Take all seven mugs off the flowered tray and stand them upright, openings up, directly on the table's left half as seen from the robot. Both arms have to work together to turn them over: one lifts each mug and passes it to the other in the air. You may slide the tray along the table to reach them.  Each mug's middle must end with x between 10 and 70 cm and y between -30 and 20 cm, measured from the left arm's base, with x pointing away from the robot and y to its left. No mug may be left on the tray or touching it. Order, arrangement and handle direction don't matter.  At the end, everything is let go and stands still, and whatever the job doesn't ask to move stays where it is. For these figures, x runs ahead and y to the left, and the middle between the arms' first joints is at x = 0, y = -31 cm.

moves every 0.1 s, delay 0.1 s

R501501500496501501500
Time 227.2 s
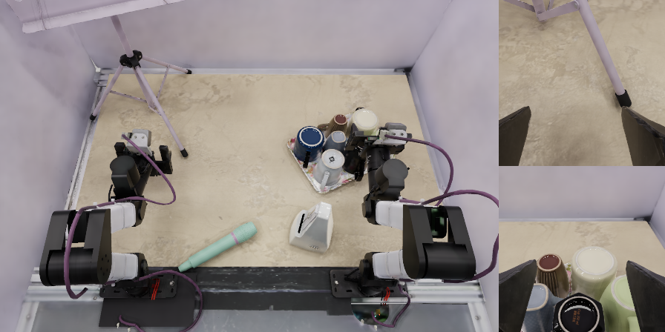C562 R586699389504487599600497496087 L431724382506526596600499494086

R502502501492502502500
R505502502486504504500
R509498504483505505500
R514498507479507506500
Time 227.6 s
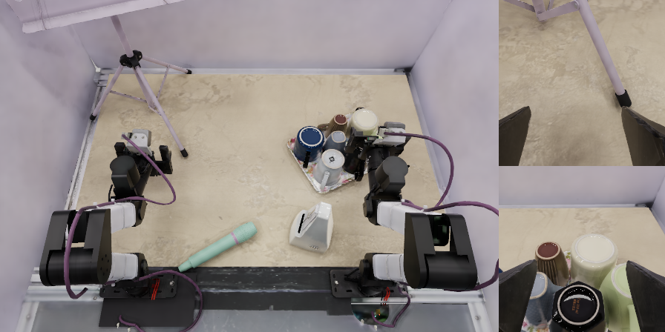C562 R586701388506498600600498494087 L431724382506526596600499494086

R516506506475507507500
R518516504472508508500
R517520501471508508500
R516519500471508508500
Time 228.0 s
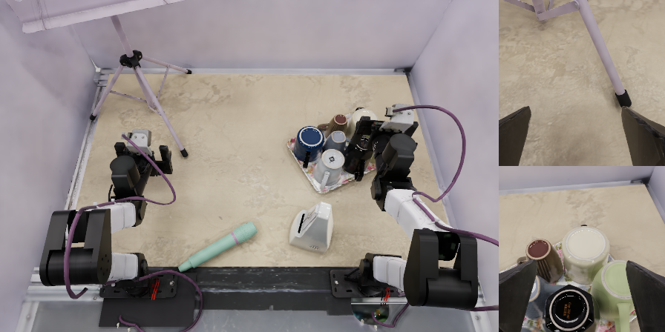C562 R591701391511520597599502488087 L431724382506526596600499494086

R516517500472507508500
R516518500471507508500
R516518498471507508500
R514516497472507508500
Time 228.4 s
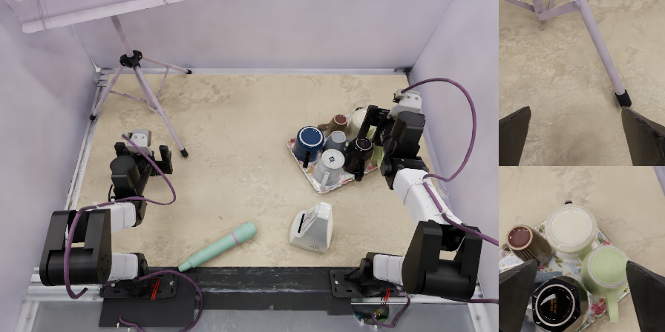C562 R596705393516545588598504481087 L431724382506526596600499494086

R512514497474507507500
R508511495480505506500
R507509495482505505500
R508506495484505504500
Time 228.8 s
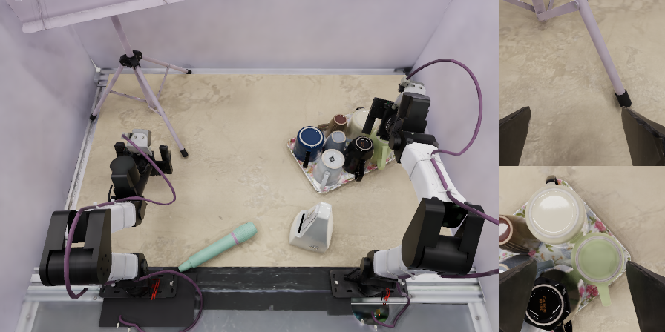C562 R599709393516563576597504476087 L431724382506526596600499494086

R509501499485505504500
R507499499489504503500
R507500498486505504500
R507501497484505504500
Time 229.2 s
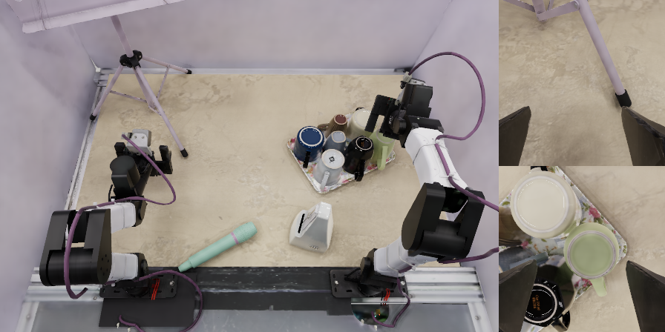C562 R601711393516575565596504472087 L431724382506526596600499494086

R507498500486505503500
R505500497488505503500
R504500493489504502500
R503497495493504501500
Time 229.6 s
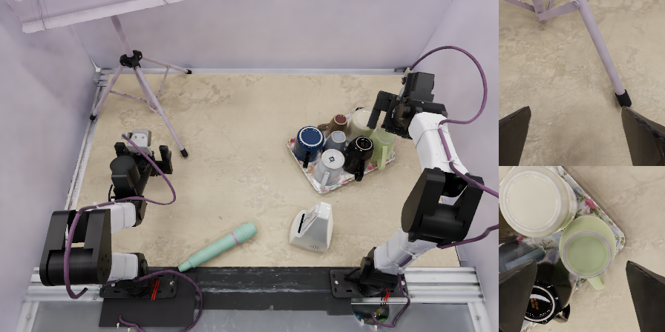C562 R603712394515582555595503469087 L431724382506526596600499494086

R503495498496503500500
R503495498498503500500
R503494500
R503493502
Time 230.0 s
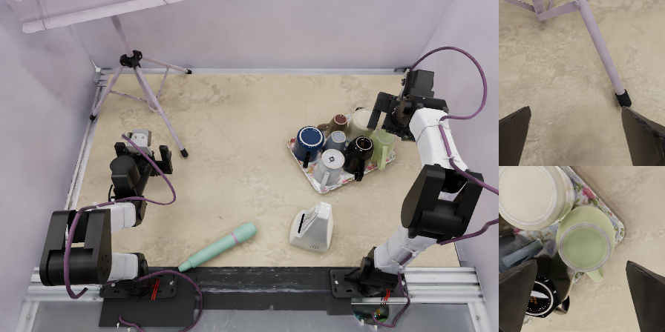C562 R603713392515585550595503468087 L431724382506526596600499494086

R503494503
R502497502
hold
hold
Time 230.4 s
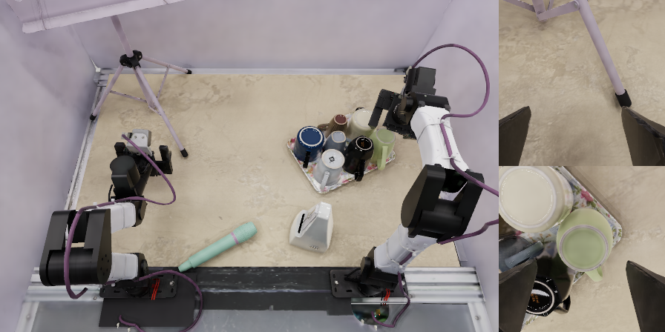C562 R603711393516585551594503466087 L431724382506526596600499494086

hold
hold
hold
R500505501499499500500 L502499500499501498460
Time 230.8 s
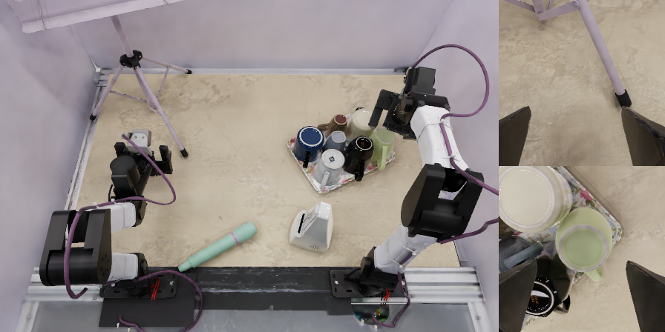C562 R604711393516585550594502466087 L431724382506526596600499494086

R501512502497499501500 L503499500498502496460
R501519503494499501500 L508496500496504492472
R501524503493499501500 L514491500495506488500
R500525502493499501500 L518484502495507485500
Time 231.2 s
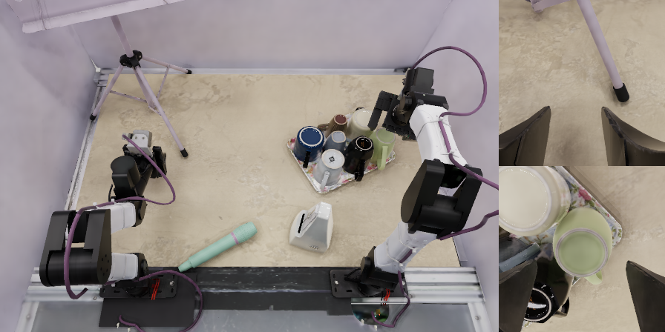C562 R604716394515587546594502465087 L433727380509531595600494492047

R499524499493499501500 L521479504496508484500
R499520499494499501500 L522480503495508484500
R499518499495499501500 L524483501493508484500
R499513499496499501500 L525483500493508483500
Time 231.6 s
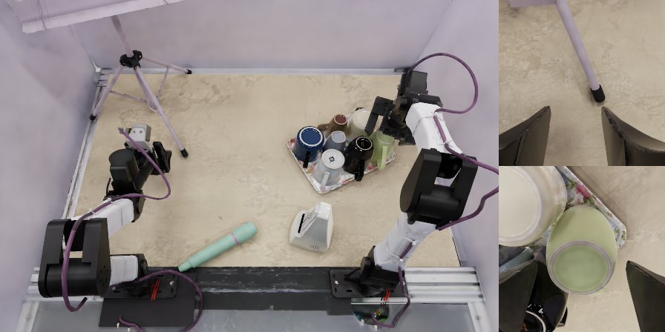C562 R604723394514591540594501465087 L438723381519534592597480488047

R499509500 L526482500493508483500
R499504500499499500460 L527481499494509483500
R499501500499499500460 L528481499494509483500
R497497489495499501460 L529479499494509483500
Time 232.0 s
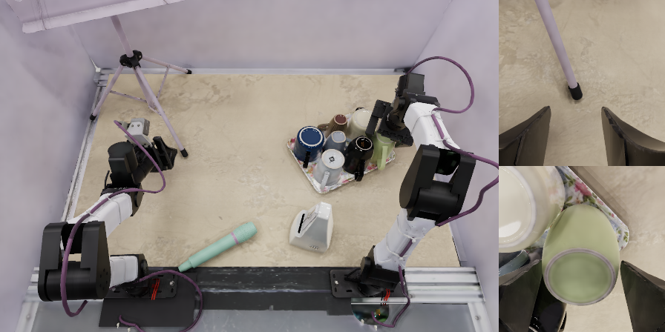C562 R604726394514591538594500465073 L443721381528538588593465486047

R496493478490498502460 L530477499494510483500
R495478476490498503460 L528477499495509484500
R495464479491497504460 L527479499495509484500
R496463481493497504490 L523483499496508487500
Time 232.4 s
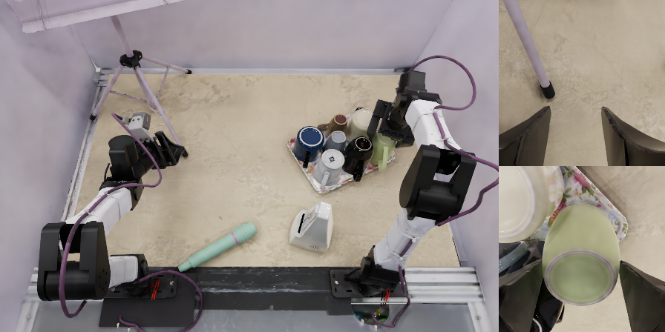C562 R604721391513594533594500465073 L449717380538539584586452484047

R492460483495496507490 L522483499496508488500
R487460486497495510490 L521484500496507488500
R484456489498494512490 L522484500496507488500
R483453495502494515490 L522484500496508488500
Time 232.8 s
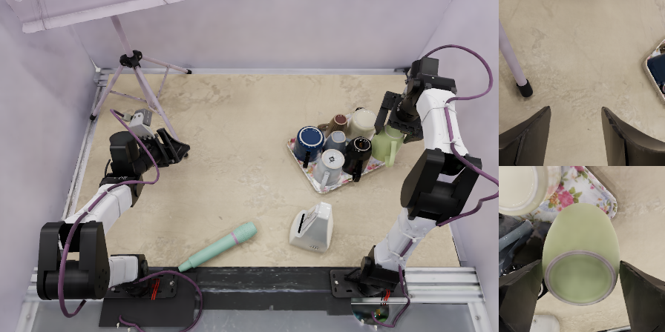C562 R604708389509595531593503464073 L454715380545539580580442483047

R484455499504494518490 L521484500496508489500
R485456500506494519490 L521483500496508489500
R486468499504494516490 L517485500498506491500
R478469503507494518490 L519485499497507489500
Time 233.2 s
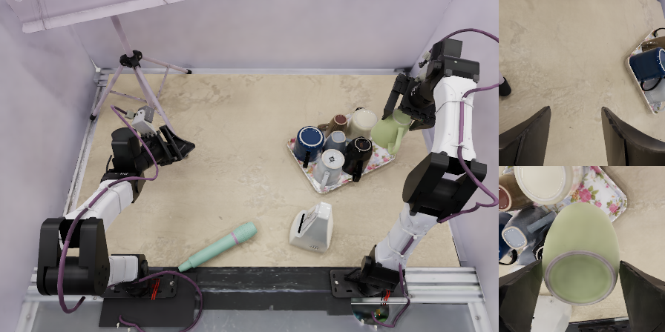C562 R604695391498593537592517464073 L458713380552538577574435483047

R469468506510493520490 L521484499496508488500
R469473507510494518490 L519484501497507489500
R460477505511494521490 L521481501497508488500
R451481502511494524490 L523480500497508487500
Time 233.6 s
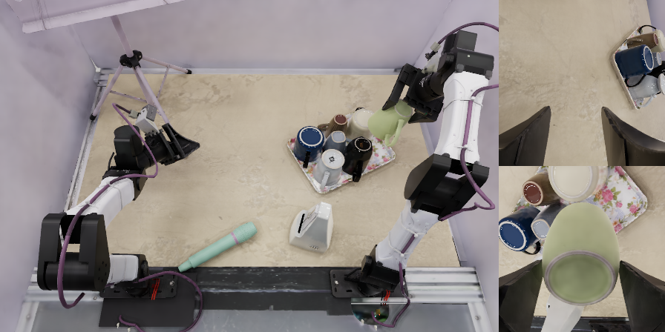C562 R600690393485589542590530468073 L462712379557537573567428484047

R455483500510495521490 L520481501498507489500
R449478498512494523490 L521479501498508488500
R443470498515494524490 L521477502499508488500
R446469497515493522490 L519477503500507489500
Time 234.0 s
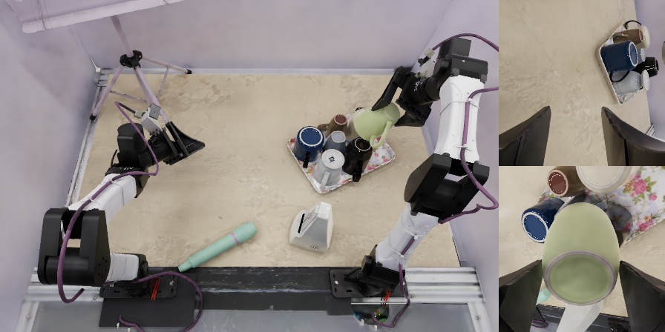C562 R591692392470585543583546468073 L466711378563536568559420487047

R442469496516493524490 L521476502500508488500
R440468497516493525490 L522475501500508487500
R447472497514493523490 L519476502501507488500
R444469497515492525490 L520475502501508488500
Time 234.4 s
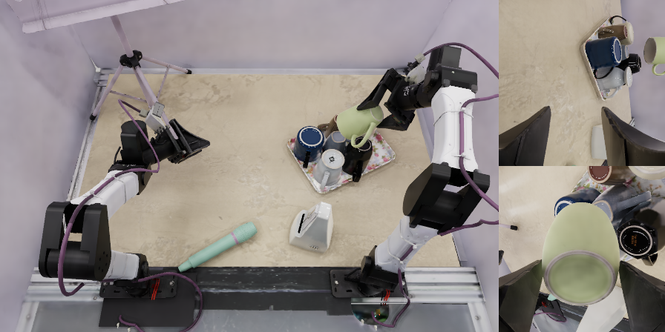C562 R579690390456577547575560472073 L471709378569533564551414490047

R442467498516492527490 L521474502500508487500
R448469496515493524490 L519475503501507488500
R444465495516492526490 L521475502500508488500
R443461495517491527490 L521475501500508487500
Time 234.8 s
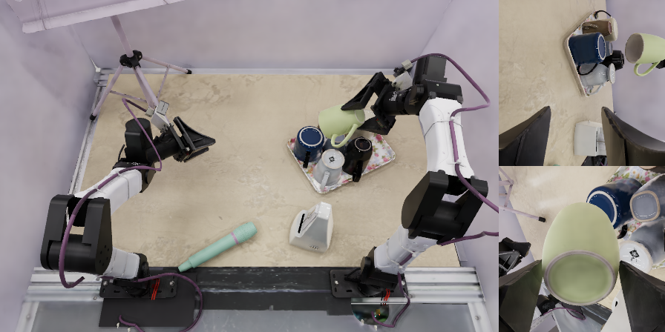C562 R567690390444566550564573476073 L475707378574529560542410492047

R450463494516492524490 L519476501501507488500
R447460492517491526490 L519475501501508488500
R445458491518490527490 L520474501501508487500
R451460489517490525490 L518476501501507488500
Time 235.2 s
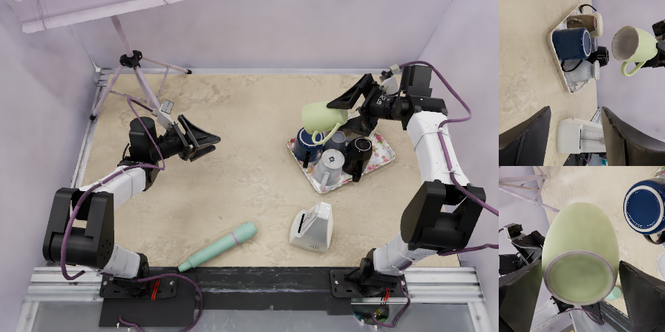C562 R556688389433551554549585480073 L479704378579525556533406495047

R448457486518489526490 L519476500501508488500
R449455483519488526490 L519475500501508487500
R454457481518489524490 L517476500501507489500
R452457476518487525490 L518475500500508488500
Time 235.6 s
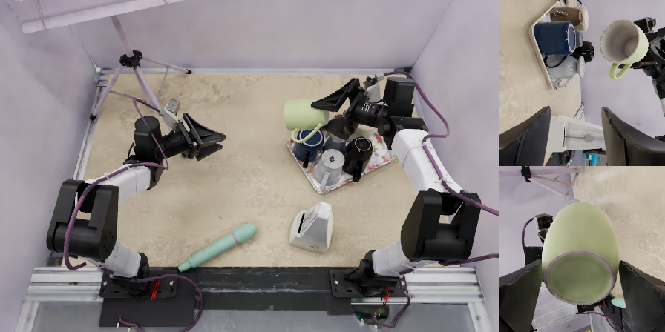C562 R543687387424534555532594486073 L484703378583519552523403499047

R453457474519487525490 L518474499501507487500
R459460473518487522490 L517475500501507488500
R465467472516487519490 L514478499501507489500
R474472475514489516490 L511479499502507490500
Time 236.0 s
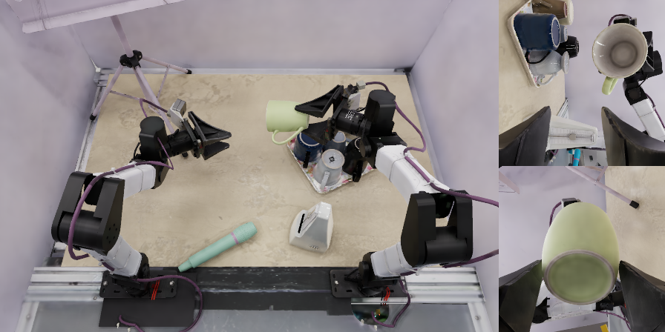C562 R531684384416517552515599492073 L488700377587513548513401503047

R480482477511490513490 L510479500503506491500
R482489479508491510490 L509480500503506492500
R483492481507491508490 L509481499504505493500
R486495483506492507490 L507482499504505494500
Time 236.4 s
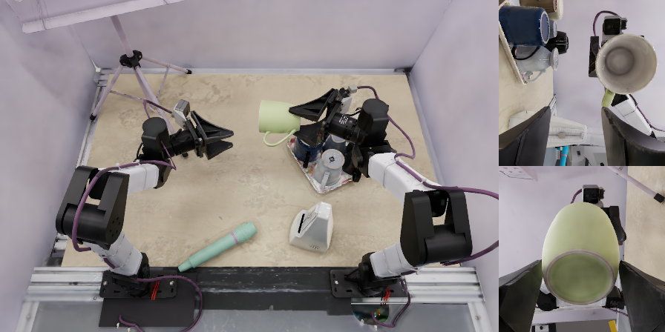C562 R527684381413508549506600495073 L489699378588509546507400506047

R488496484506492505490 L506484499504504495500
R490497484506493504490 L506486499504504496500
R490497484506493504490 L505487499504504497500
R489498483505493503490 L506488499504504497500
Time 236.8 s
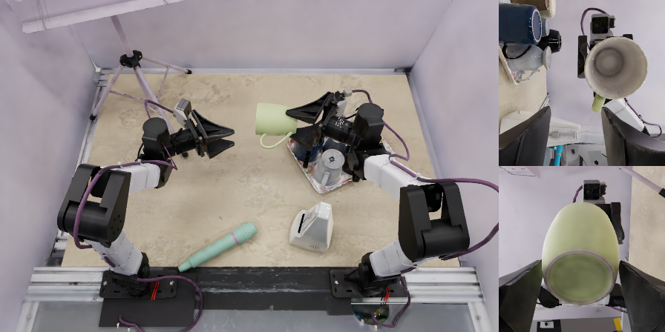C562 R526686381412506548503600493073 L490697378589506545504400506047

R490497484505493503490 L505489500504504497500
R492494485506494502490 L505489500505504498500
R494493486506494502490 L504489500505504498500
R494492486507494502490 L504488500505503498500
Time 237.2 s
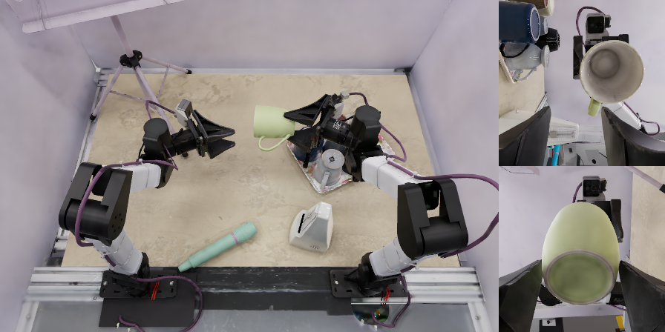C562 R525687380412506547502600492073 L490697378590505544503400507047

R494492486507494502490 L503489500505503499500
R494492486507494502490 L502494499503502499500
R495492488506495502490 L501498499
R496492491505496502490
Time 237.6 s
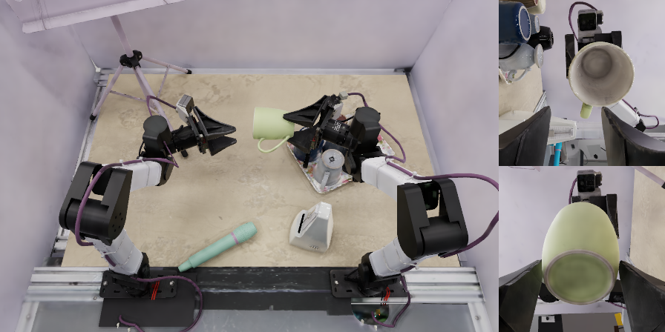C562 R524687378410504544501600494073 L491694378591502542501400502047

R498493495504498501490
R500495498503500501490
R501497500
hold
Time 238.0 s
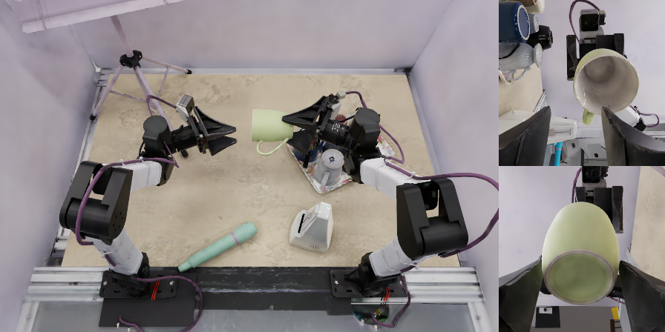C562 R523685377409501542500600498073 L491694377591502542501400502047

R501498501
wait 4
L508502502
L517502504
L527502507
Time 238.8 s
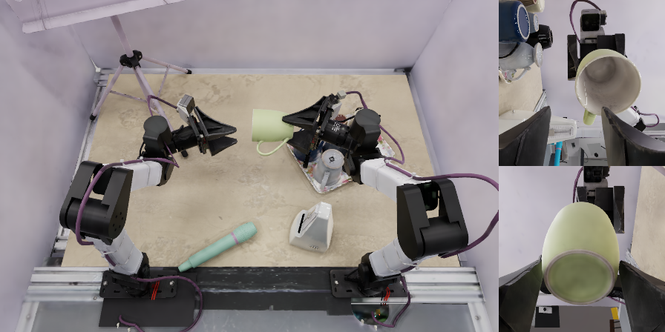C562 R523684376409500542500600499073 L493695377592502540501400503047

L531500511
R500502501 L532498512501496500500
R500502501 L531498511500496500500
R500502501 L527498510500495501500
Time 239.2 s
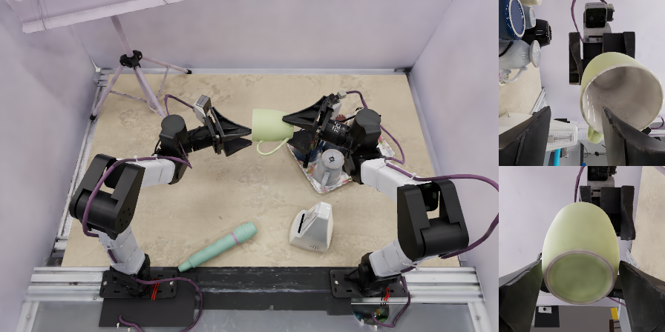C562 R523684376409500542500600499073 L505695377593502538501400502047

R500502501 L523499510500495501500
L515500510499495501500
L510502510499495501500
L504503509499496501460
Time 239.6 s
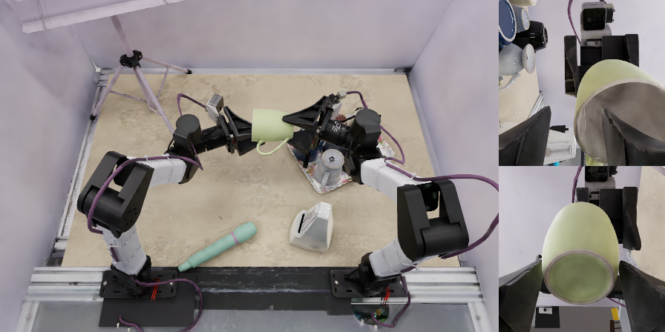C562 R523685376409501542500600498073 L511695377592502538501400502047

L501502508499496501460
L500500507500497501466
R500498501 L499502505500498501492
R500498501 L500502504501498501493
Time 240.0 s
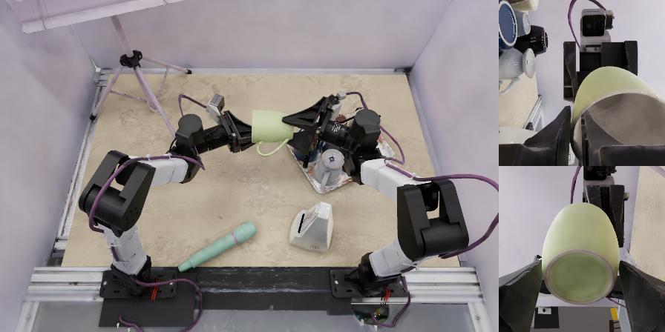C562 R523685376409501542501600498073 L512695378592502540501400504007

R500497501 L500501504502498501494
R500498501 L500501504502498501494
R500498501499500501514 L500501504
R500497501499500501514 L500501504
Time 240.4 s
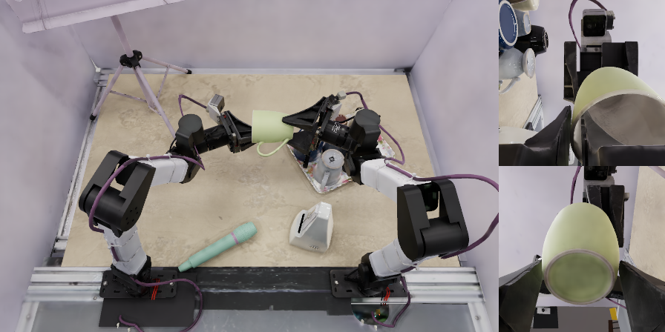C562 R523685376409501542501600498073 L512695379592502540501400504007

R500498500499500501514 L500501503
L500497502
L500497501
R499500498503498499500 L500497500
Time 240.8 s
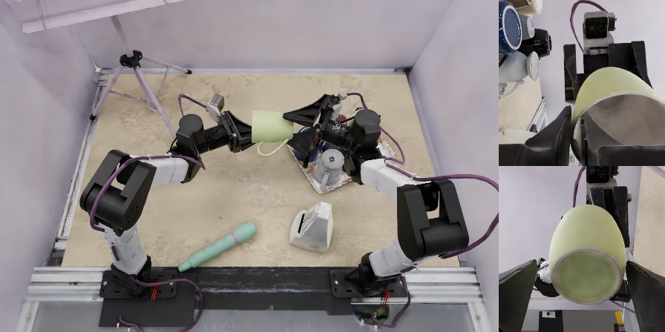C562 R523685377410501544499600496086 L512696379591503541502400502006

R499500498503498499500 L500497500
R504497498502498499500 L493496500
R508493498 L487494500
R514491499502499494500 L473492499499500504494
R519488499503499490500 L460490497499501509494
R518488500503501490500 L459489496499501509494
